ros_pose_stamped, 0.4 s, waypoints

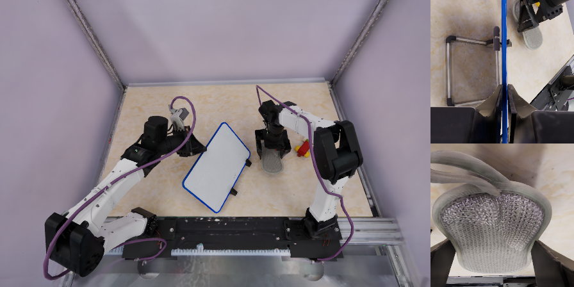R 294 -186 41, -3 -3 -100, 0 -100 3, 80. L 254 94 195, 47 -74 -48, -39 -66 63, 5. Camera -108 19 861, 49 4 -87, 0 -100 -4
right_pose: {position: {x: 0.2944, y: -0.1857, z: 0.0409}, orientation: {x: 1.000, y: -0.001, z: -0.017, w: 0.015}}
right_gripper: {position: 0.0805}
left_pose: {position: {x: 0.2538, y: 0.0941, z: 0.1952}, orientation: {x: 0.857, y: -0.083, z: 0.313, w: 0.401}}
left_gripper: {position: 0.0054}

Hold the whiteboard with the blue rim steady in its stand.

right_pose: {position: {x: 0.2988, y: -0.1831, z: 0.0366}, orientation: {x: 1.000, y: -0.001, z: -0.006, w: 0.004}}
right_gripper: {position: 0.0407}
left_pose: {position: {x: 0.2540, y: 0.0948, z: 0.1948}, orientation: {x: 0.856, y: -0.087, z: 0.316, w: 0.400}}
left_gripper: {position: 0.0000}
